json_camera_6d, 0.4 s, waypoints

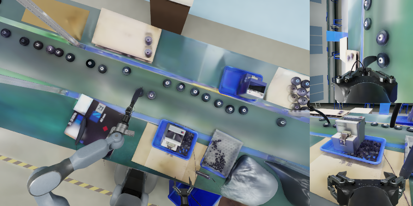R 207 557 959, 2 -79 62, 100 4 1, 103. L -158 -9 928, 27 -83 48, -12 47 88, 10. Camera 1082, 0 -5 -100
{"right": {"position": [0.207, 0.557, 0.959], "rotation": [0.033, -0.617, -0.786, 0.999, 0.038, 0.013], "gripper": 0.103}, "left": {"position": [-0.158, -0.009, 0.928], "rotation": [0.954, 0.298, -0.024, -0.124, 0.467, 0.875], "gripper": 0.010}}

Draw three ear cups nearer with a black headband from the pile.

{"right": {"position": [0.207, 0.557, 0.959], "rotation": [0.033, -0.617, -0.786, 0.999, 0.038, 0.013], "gripper": 0.103}, "left": {"position": [-0.180, -0.073, 0.886], "rotation": [0.953, 0.304, -0.015, -0.132, 0.458, 0.879], "gripper": 0.000}}
